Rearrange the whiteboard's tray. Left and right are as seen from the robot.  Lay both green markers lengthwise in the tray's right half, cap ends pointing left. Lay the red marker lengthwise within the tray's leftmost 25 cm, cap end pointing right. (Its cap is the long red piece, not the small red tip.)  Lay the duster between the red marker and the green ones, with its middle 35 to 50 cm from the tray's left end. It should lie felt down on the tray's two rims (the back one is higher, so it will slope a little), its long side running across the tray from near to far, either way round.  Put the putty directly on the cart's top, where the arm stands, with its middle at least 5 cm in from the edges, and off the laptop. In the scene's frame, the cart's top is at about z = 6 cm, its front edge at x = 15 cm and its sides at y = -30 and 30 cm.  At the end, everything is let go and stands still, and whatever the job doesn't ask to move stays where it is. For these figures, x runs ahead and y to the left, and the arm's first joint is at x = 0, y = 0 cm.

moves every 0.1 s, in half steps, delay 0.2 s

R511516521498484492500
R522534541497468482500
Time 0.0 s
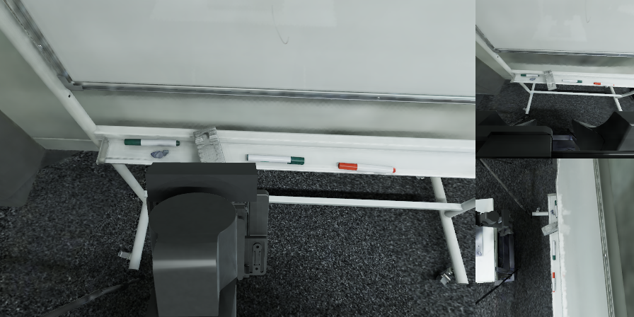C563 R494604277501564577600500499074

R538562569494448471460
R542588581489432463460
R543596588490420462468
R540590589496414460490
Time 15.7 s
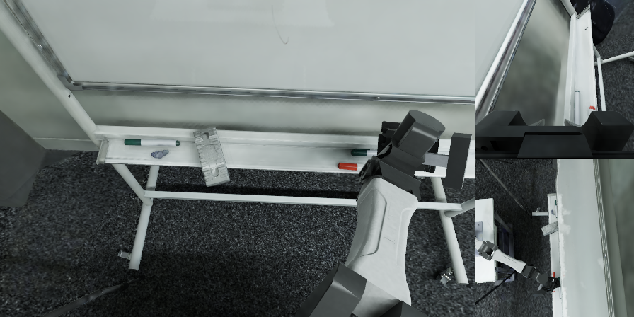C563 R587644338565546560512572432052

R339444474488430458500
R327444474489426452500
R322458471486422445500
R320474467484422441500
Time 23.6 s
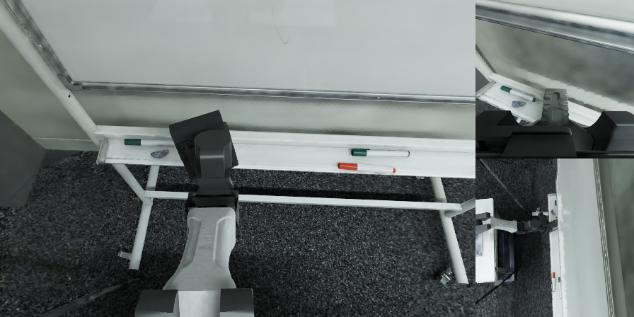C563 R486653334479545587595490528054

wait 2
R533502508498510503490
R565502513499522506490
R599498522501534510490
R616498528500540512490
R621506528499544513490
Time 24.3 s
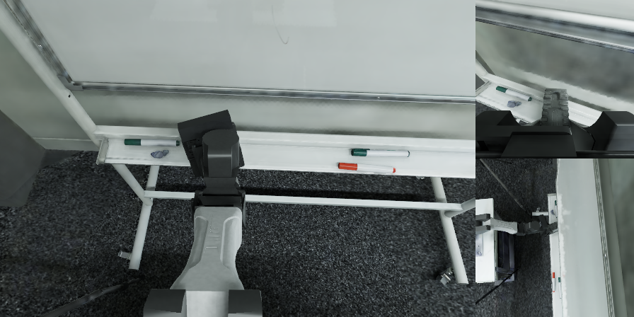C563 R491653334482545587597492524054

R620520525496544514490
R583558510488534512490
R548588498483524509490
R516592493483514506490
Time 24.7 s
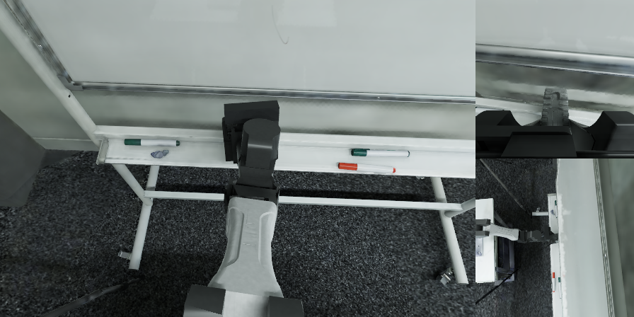C563 R513648339500541591600497501054

R501582494485508505490
R498556496489506503490
R498540499492504502490
R497534501495504501490
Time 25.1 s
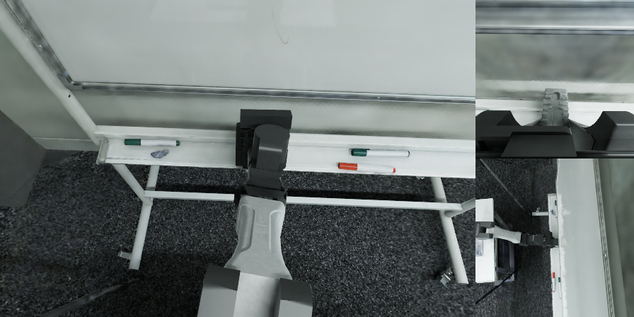C563 R515656338503547588600500497054

R499534502495504501490
R499534502495504501490
R499532502496504500490
R498530499
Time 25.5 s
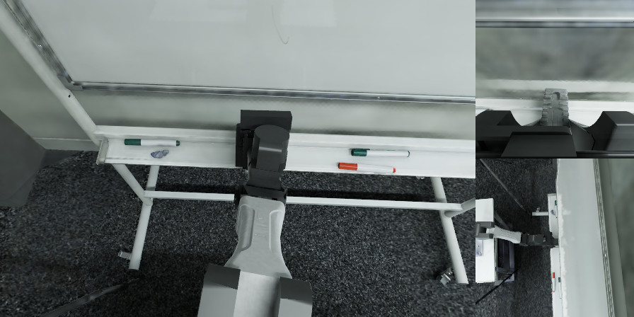C563 R515656338502547588600500497054

R498520499
R499506502
R499504502
R497504501
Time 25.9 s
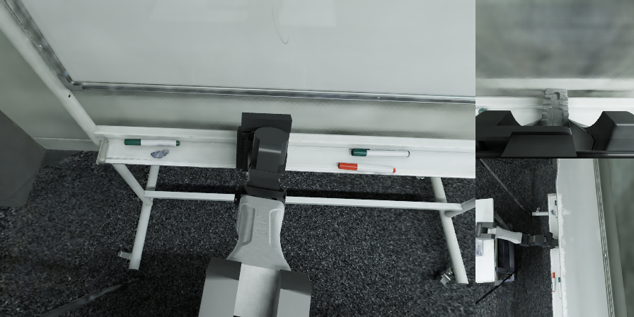C563 R515660338504549587600500495054

R497506501
R497504501
R497506498
R497506498
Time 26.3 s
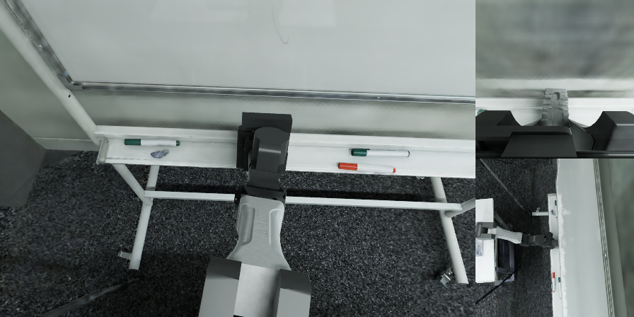C563 R516660338505548587600500494054

R497506498
R497506498
R497504498
R497504498497500501522
R497504498497500501522
R498502499499500502516
R500494500
R502492501
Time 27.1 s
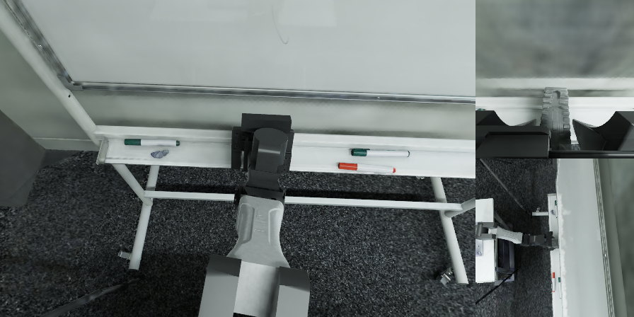C563 R515661338505549587600500494076

R500492500
R502492501
R502492501
R502492501
R502492501
R502492501
R502492501
R502492501
R502492501
R502492501
R499492502
R499492502
R499492502
R502492501
R502492501
R499492502
R499456506508498498500
R502418513516498496500
R502382515524498495500
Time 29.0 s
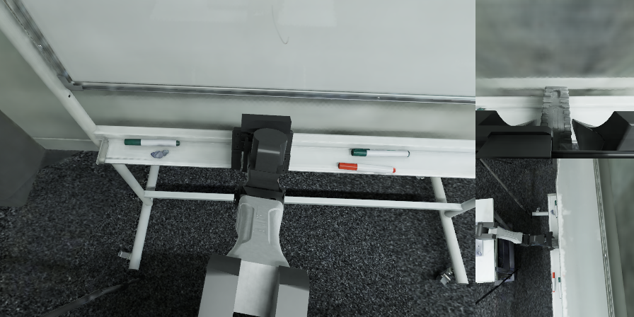C563 R515661338505550587600501494074

R502364515526498495500
R500374488525498494500
R498390461522500494500
R475446460504504512500
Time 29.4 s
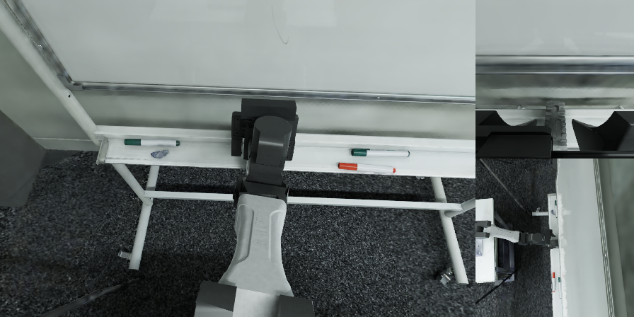C563 R516640340506537593600499494074

R454498472488508528500
R415546482469520560460
R378556490462530582460
R354546503467546599465
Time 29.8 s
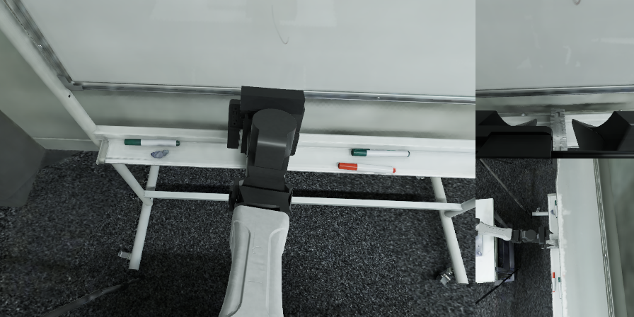C563 R510633334505541591599510491059

R348556509465558605487
R350586509457572607507
R350608509449580605500
R354602518447586597500
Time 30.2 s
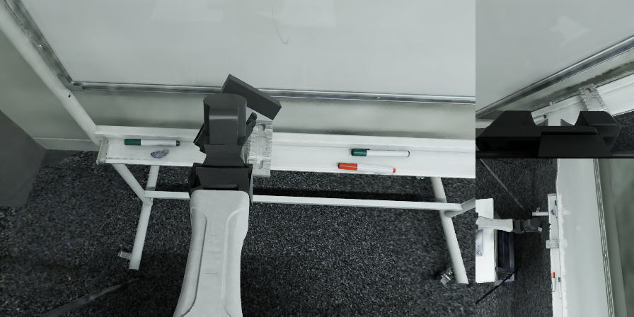C563 R484635333498558582579551466024

R358584532449590589500
R383566544459586573500
R405562550465580558500
R452568546474558536500
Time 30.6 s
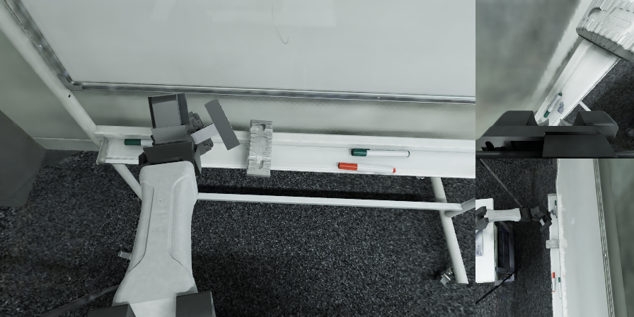C563 R459646335495579562532560427022

R485578540480538518500
R506572522485522505500
R510562511488512500500
R511554502492508498500
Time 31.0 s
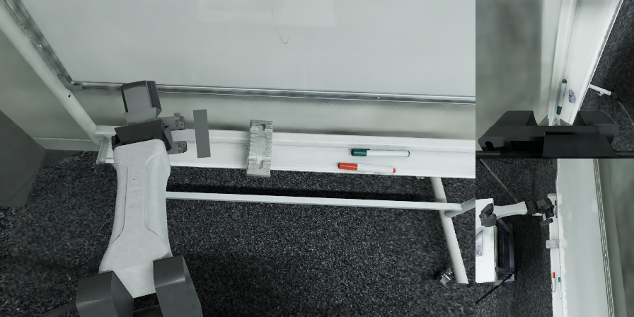C563 R451649341495583555507556417022

R511550502493506496500
R510552499493504496500
R510552499493504496500
R510546499493502496500
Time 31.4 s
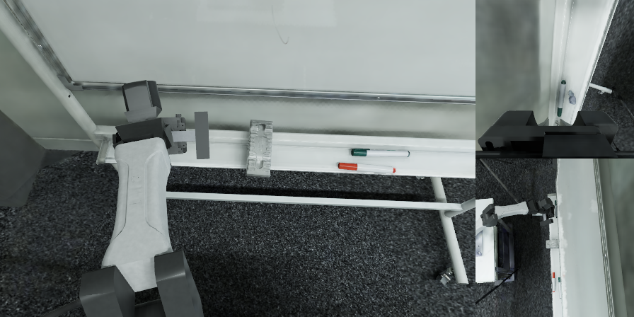C563 R451651341496584554503554416022

R508536498495502497500
R504518500
R503502502
hold
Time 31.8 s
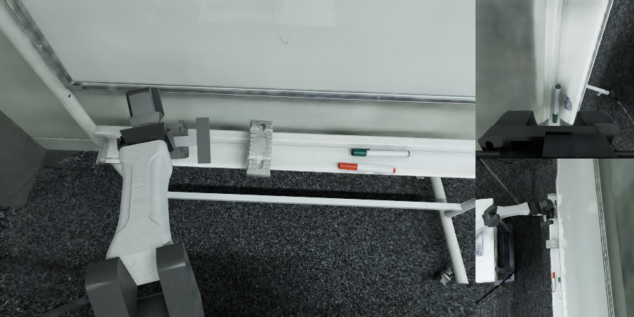C563 R452657341498586552504552415022

hold
R501518494495500497494
R497540489490502497494
R498552487489502496500
R498558485488502497500
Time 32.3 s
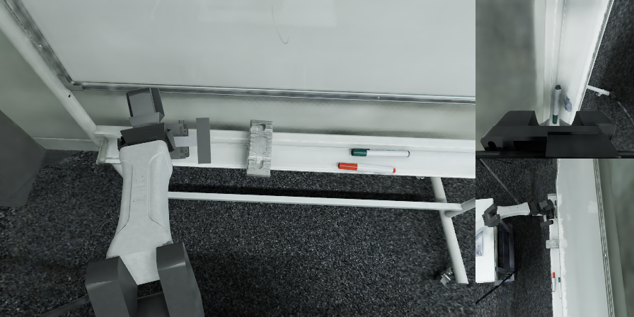C563 R452658341499586551503551414012

R497546486489500498500
R496534488492498498500
R494524490494498499500
R494522490494498499500
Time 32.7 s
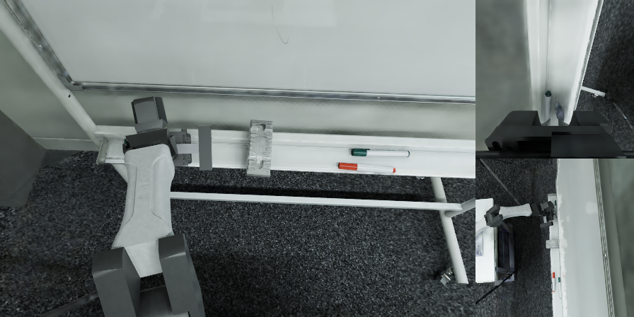C563 R453665340500588547503547412016

R494520490494498499500
R494520490494498499500
R493518491
R493516491
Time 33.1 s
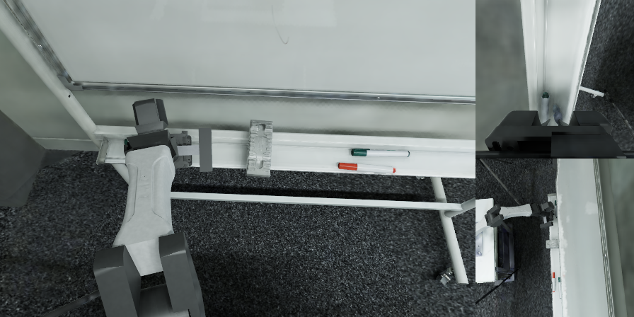C563 R453667339501589546503546411016

R493516496
R495516501
R495516501
R495516497
R497518493
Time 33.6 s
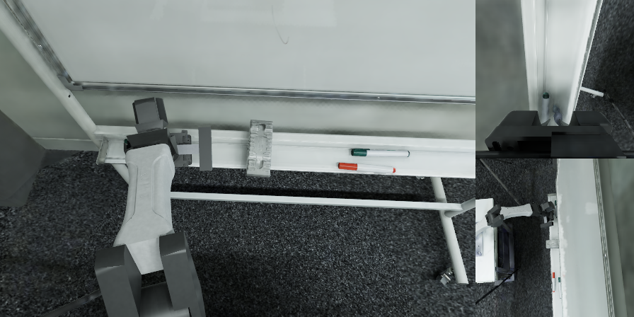C563 R453667340501589546503546411016

R495518492
R496518491496498500507
R494518490497498498507
R494522490496498500505
R497524489
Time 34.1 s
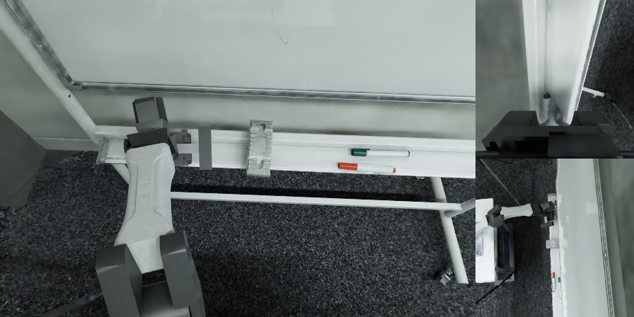C563 R453667340501589546503546411023

R497524489
R496524488494498499500
R494514490
R495508492
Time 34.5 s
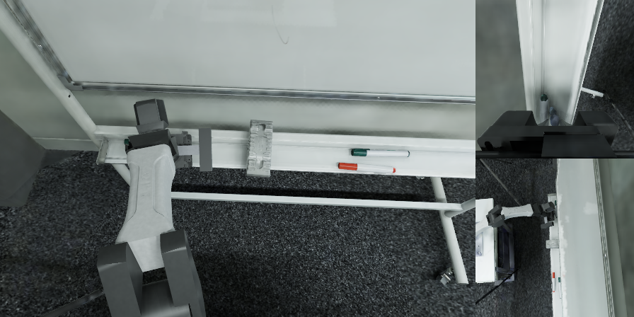C563 R453670340501589545503545411023

R495508492
R495508492
R495508492
R497508493
R499508495
R499508495
R499508495
R500506496
R500506496
R500506496
R500506496
R500506496
R500506496
R500506496
R502506497
R502506497
R500506496
R500506496
R502506497500500500495
R502506497498500499495
R500506496498500499490
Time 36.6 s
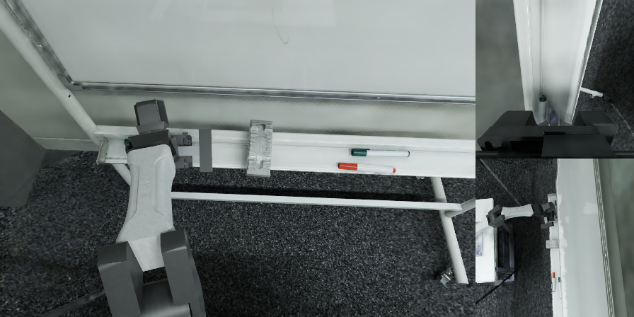C563 R453670340501590544503544410021

R501506498500500500492
R500506500500500500493
R501506498500500500494
R500476504504500500495
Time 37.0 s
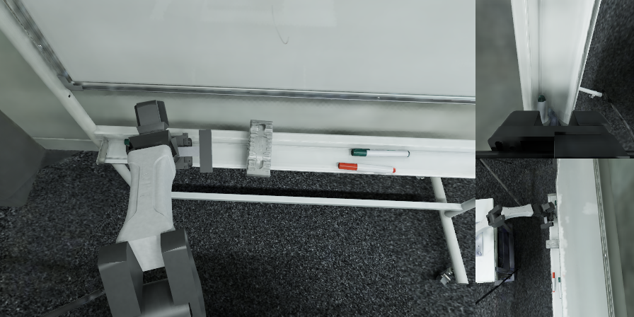C563 R453670339501590544503544410013

R498446511511500502495
R496424514515500502505
R496402519519500504500
R496404519519500504500
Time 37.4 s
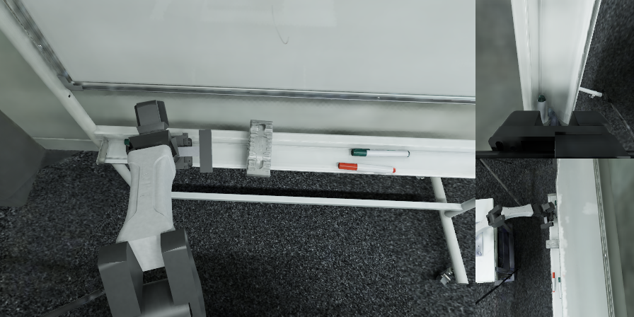C563 R453670339501590544503544410013

R497406521519500504500
R496406523519500504500
R495406525519500504500
R495406525519500504500
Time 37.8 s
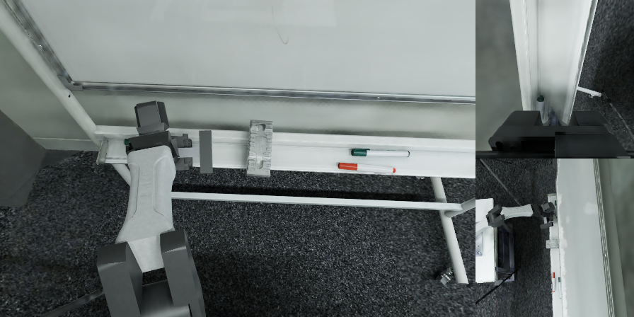C563 R453670339501590544503544410013

R495404525519500504500
R494408526519500504500
R494412526519500504500
R496432523517500503500
R497458517511500502500
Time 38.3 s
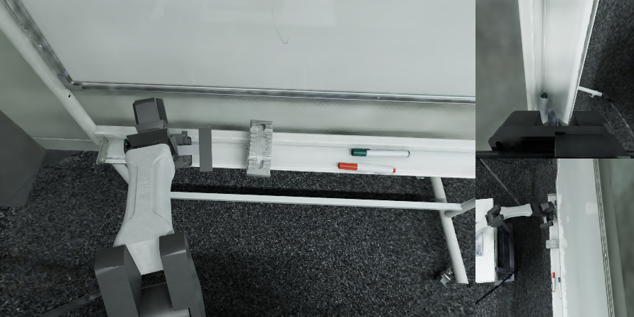C563 R453665339500589546503546411013

R498486511
R500502504
R502508501
R500510500
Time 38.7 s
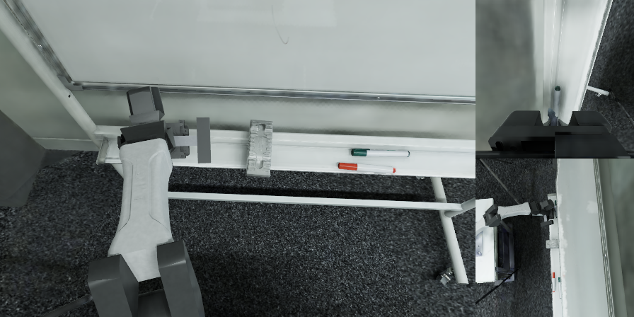C563 R453657342499586551503551414013

R500508500
R500508500
R500510500
R500508500
R500508500
R500508500
R500508500
R498472485503496502500
R497436470508492502500
R494430431506484501500
R492422409506478501500
R485434384502470501500
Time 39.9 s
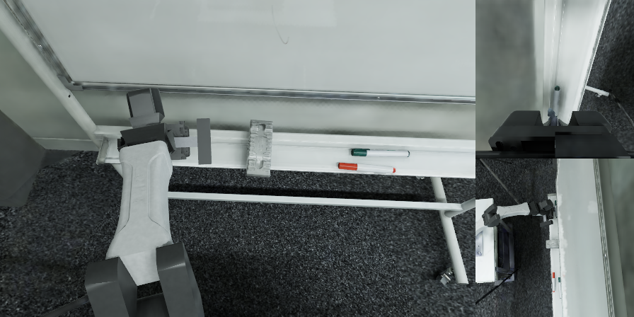C563 R453656340499585552504552415013

R479454367497462501500
R475478350493456500500
R474488340491454499500
R473492330491450499500
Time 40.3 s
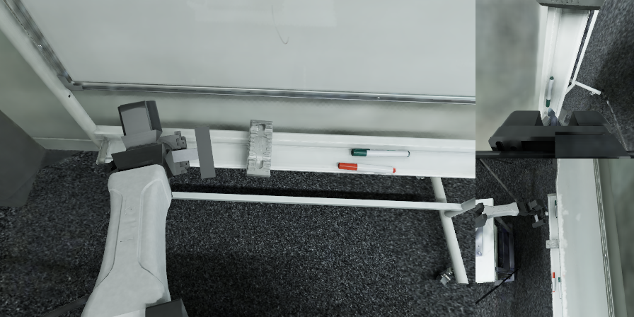C563 R454645324494584554515554417013

R474490326492448498500
R473494319492446498500
R475498315493444496500
R477506312493444496500
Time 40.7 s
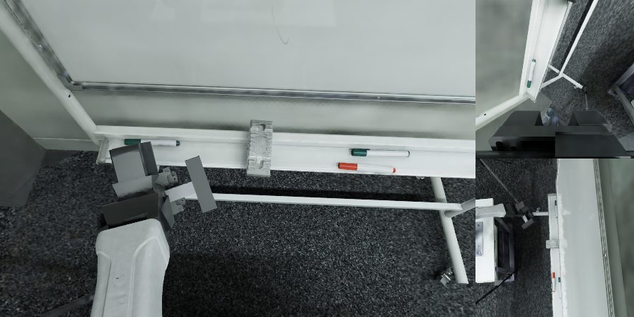C563 R452644298485587547535549420013

R481510309493444496500
R483514310492446498500
R485514314492446498500
R487514320492450498500
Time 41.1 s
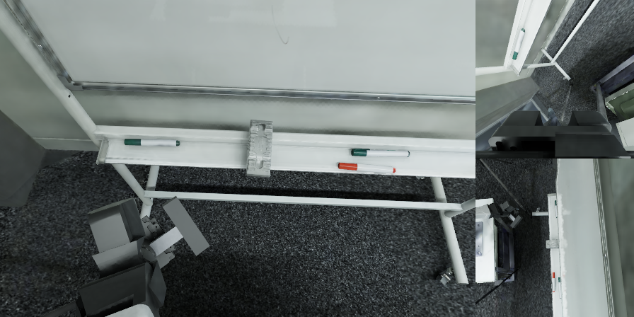C563 R449643270476588541556547432013

R488516325494452499500
R490516333495456501500
R493516340493458503500
R496518344493462503500
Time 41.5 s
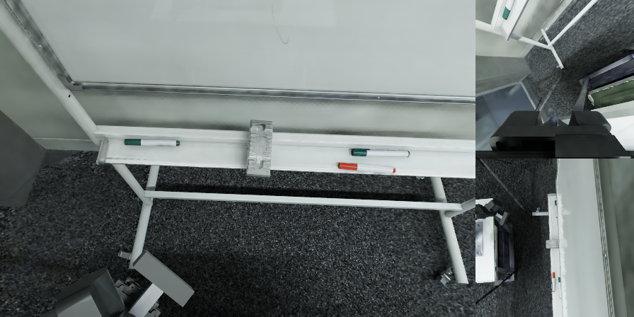C563 R446643241467589532575546451013

R497520349494464506500
R500534360492470505500
R504550372489476503500
R511572416485490494500
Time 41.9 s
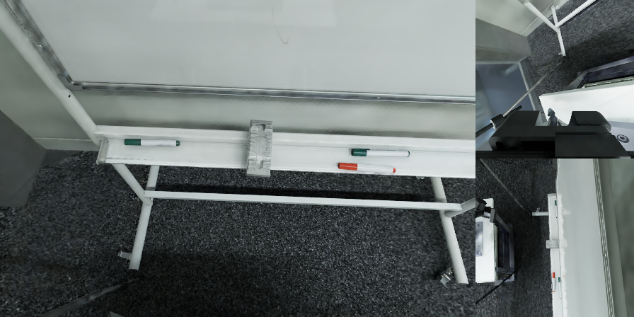C563 R443643217456586525582550473013

R516586458486502489500
R515572483488506488500
R520560482488506488500
R516538484491504492500
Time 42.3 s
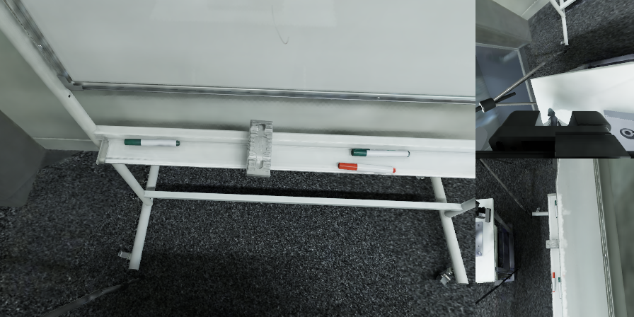C563 R442651209454587519584549477012

R515528486492504493500
R515524486492502493500
R515524486494502494500
R515524486493502496523
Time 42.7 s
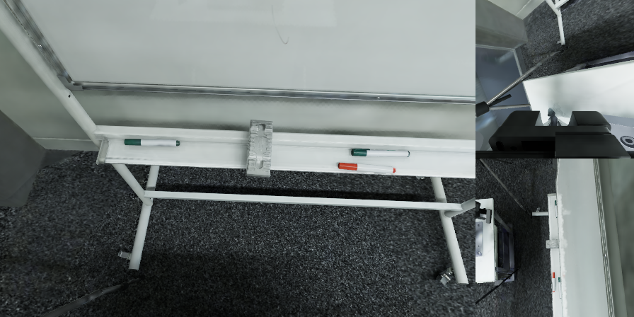C563 R443654208456588518584547475012

R515524486493502496523
R512518488493502496514
R508510491
R507508492
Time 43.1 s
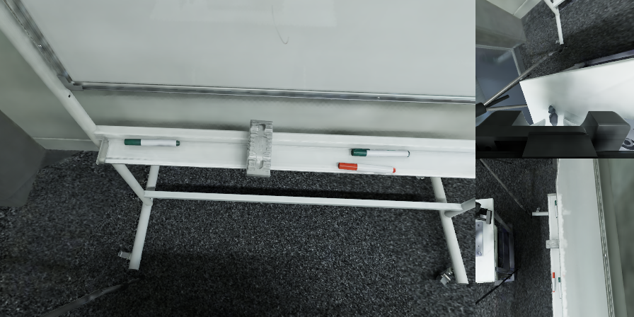C563 R444656208457589518585546474034

R507508492
R507508492
R507508492
R506508494
R506508494
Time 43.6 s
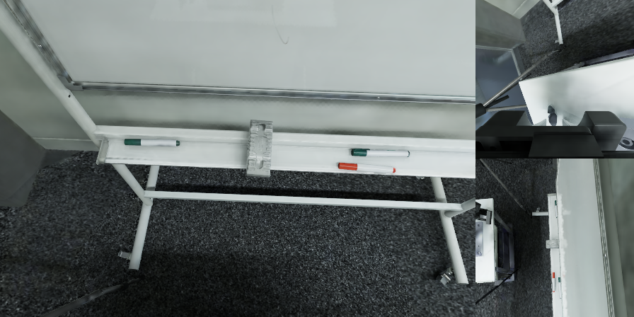C563 R444656207457589518585546473033

R506508494
R506508494
R506508494
R506508494
R506508494
R506508494
R506508494
R506508494
R506508494
R506508494
R506508494
R503478495500498500500
R502448497502498504500
R496418500505498508500
R482392510509498512500
R485400529512504514500
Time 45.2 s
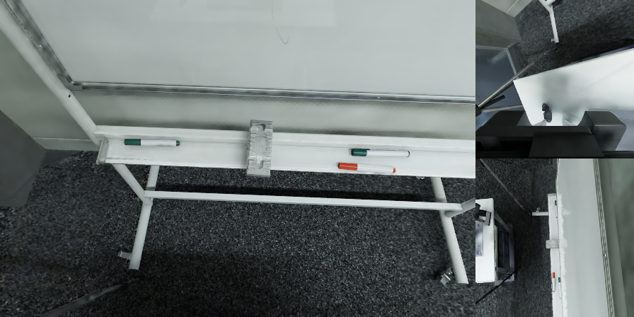C563 R448654205462591514587541471033

R500422539513510513500
R527448553512516507500
R542456562514518504500
R548462568515518502494
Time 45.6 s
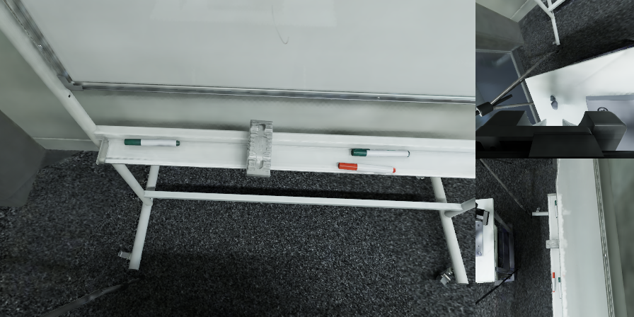C563 R450645208462590519584543466033

R551466567513514501494
R553468567514512499500
R553466567516510500505
R556464571521510501500
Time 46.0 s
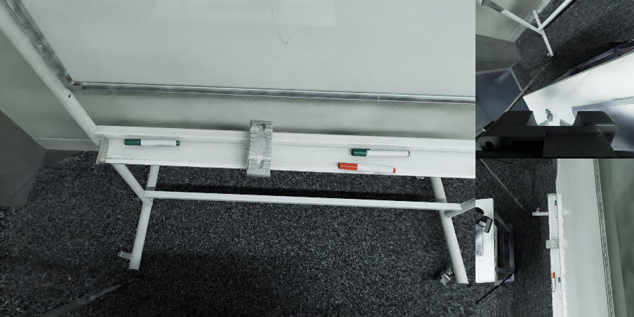C563 R461644218468591526577541451029

R561466574521510501500
R571468580521512496500
R576470587524512495500
R593470606527518493500
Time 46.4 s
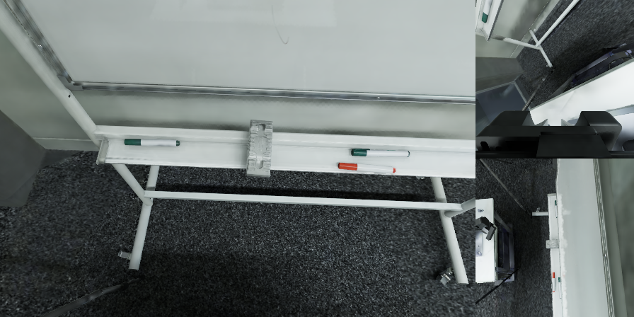C563 R472644227474591533570541441027

R608474616527522490500
R622474624528526489500
R628478625527530486500
R629480624524532484500
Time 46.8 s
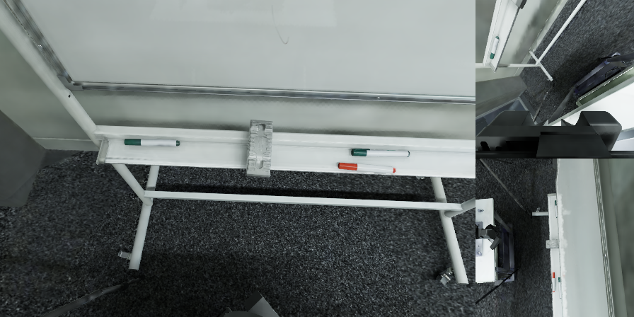C563 R488644243484588544559544432027

R630482622521534485500
R637484621519538483500
R643486620517542482500
R644486618516546481500
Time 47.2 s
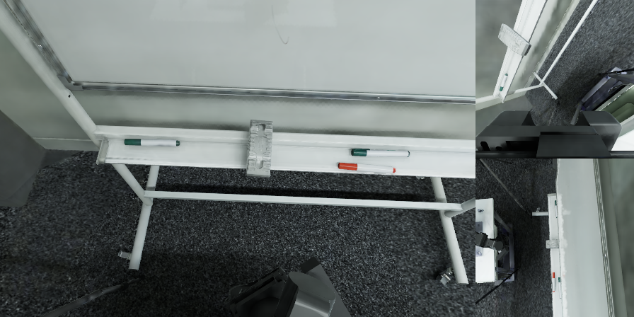C563 R507646262498584555549548427027

R644486618516548481500
R648486619516550481500
R652484616515550483500
R653484615513552482500
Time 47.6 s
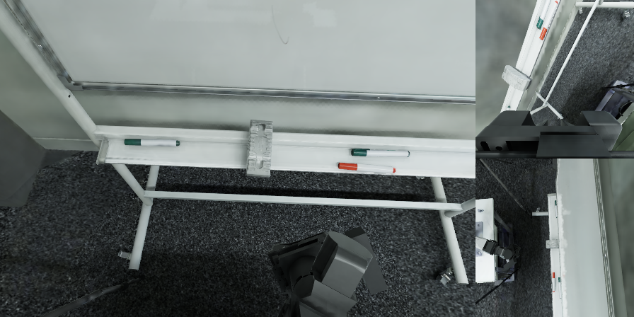C563 R527649281516579559536550422027

R653482615514552480500
R654480613515552479500
R654478608515552479500
R653478603512552479500
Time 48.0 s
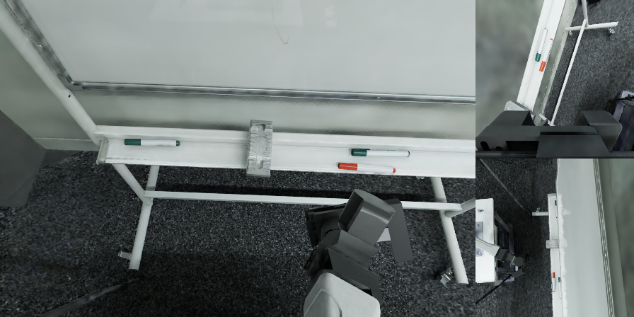C563 R543650296532576557524552418027

R650476599512552479500
R641476591512550479500
R633482582511548481500
R616488571508542484500
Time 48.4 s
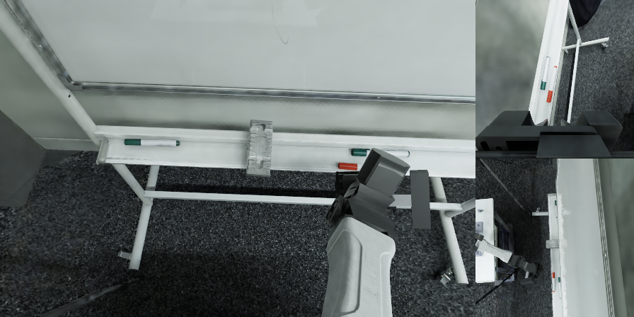C563 R563651314551569551509554417027

R604492564506538485500
R574502551504526489500
R550510541502518492500
R531506523500510496500
